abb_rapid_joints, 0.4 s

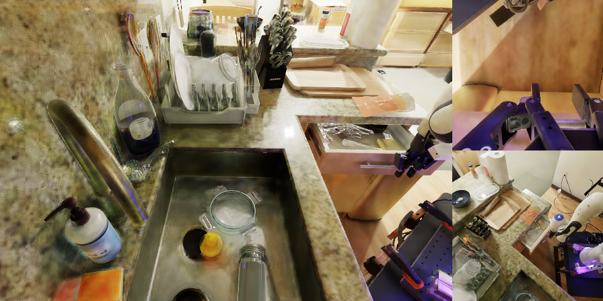R joints -43 19 6 -155 -6 169 3, 300 -214 -88, -6 5 -100, 58 81 1, 40. Camera 267 618 494, 58 -44 -68, -59 -81 2
MoveAbsJ [-42.8,19.0,5.6,-155.1,-6.1,168.9,2.8], vmax, fine, tool0;
g_MoveTo 40.3;

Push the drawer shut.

MoveAbsJ [-37.1,24.7,0.2,-151.6,-7.3,182.3,6.0], vmax, fine, tool0;
g_MoveTo 39.8;
